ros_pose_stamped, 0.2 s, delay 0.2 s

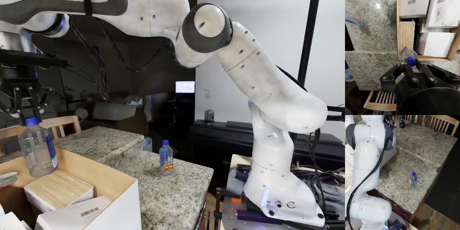R 646 371 375, 2 -2 -100, 0 100 -2, 30. Camera 108 537 478, 43 -87 -24, -90 -44 -2
pose: {position: {x: 0.6456, y: 0.3707, z: 0.3749}, orientation: {x: -0.002, y: 1.000, z: -0.010, w: 0.011}}
gripper: {position: 0.0300}

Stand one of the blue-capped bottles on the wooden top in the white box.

pose: {position: {x: 0.6340, y: 0.3703, z: 0.3549}, orientation: {x: 0.002, y: 1.000, z: 0.004, w: 0.004}}
gripper: {position: 0.0000}
